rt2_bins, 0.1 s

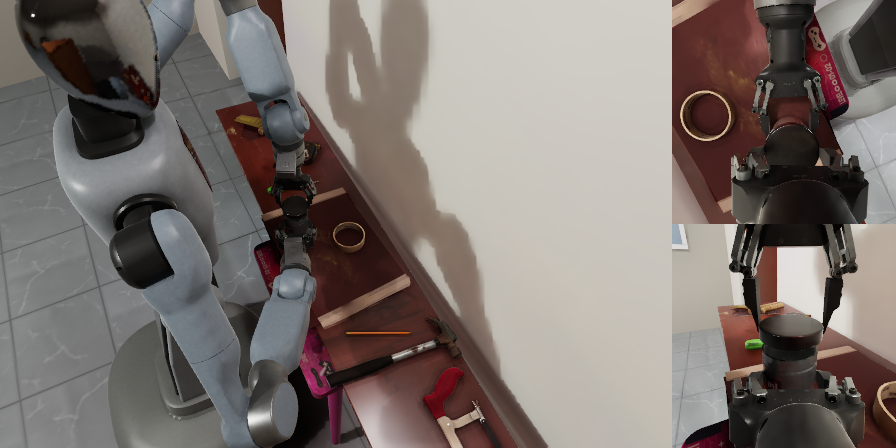R 323 104 46, 32 88 -35, 94 -34 0, 66. L 324 102 114, 0 0 -100, -91 41 0, 71. Camera 82 -748 1201, 23 55 -80, 92 -40 0

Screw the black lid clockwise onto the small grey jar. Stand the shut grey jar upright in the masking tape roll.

0 128 128 128 128 128 128 195 128 128 126 128 128 128 181
